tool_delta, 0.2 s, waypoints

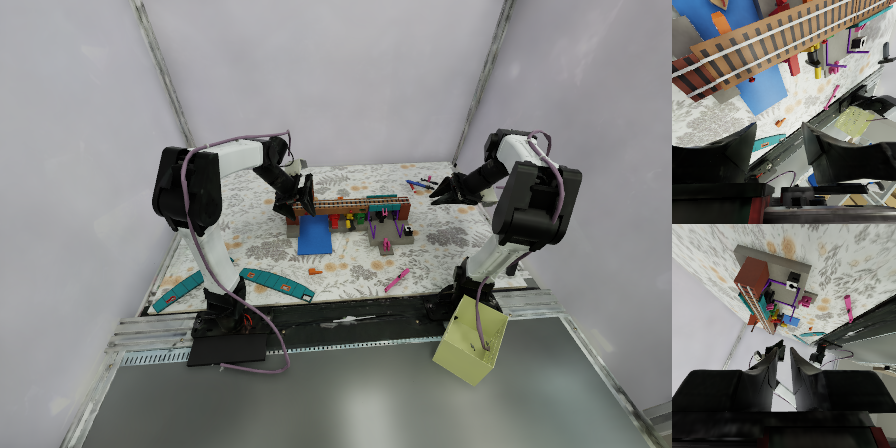R 289 508 645, -48 83 28, 8 35 -93, 18. L -100 567 652, 53 83 17, 84 -48 -25, 73. Camera 707, 0 69 73, 100 0 0

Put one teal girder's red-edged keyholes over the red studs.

R500500500500500500501 L470466486509501470501
